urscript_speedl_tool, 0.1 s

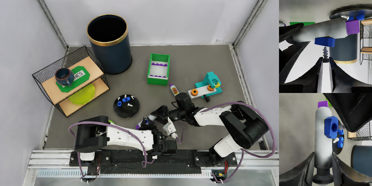R 47 894 352, -93 34 -16, -38 -81 45, 32. L 7 848 315, -12 68 72, -99 -4 -13, 13. Camera 965, -3 87 48, 100 3 0

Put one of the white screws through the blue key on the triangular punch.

speedl(in_tool([0.000, 0.000, 0.000, 0.00, 0.00, 0.00]), a=5) # right
rq_move(255) # right
speedl(in_tool([0.000, 0.007, 0.015, 0.00, 0.00, 0.00]), a=5) # left
rq_move(255) # left
